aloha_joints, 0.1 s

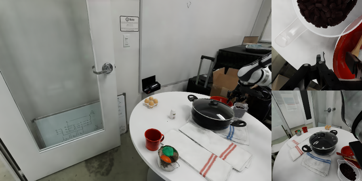R joints -40 74 6 -70 12 147 2, 608 -393 48, 17 13 -98, 75 62 21, 38. Camera 333 715 603, 72 -52 -46, -58 -82 0
[-0.691, 1.297, 0.104, -1.219, 0.204, 2.570, 0.028, 0.46]

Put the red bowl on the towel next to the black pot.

[-0.692, 1.289, 0.103, -1.230, 0.201, 2.569, 0.029, 0.45]
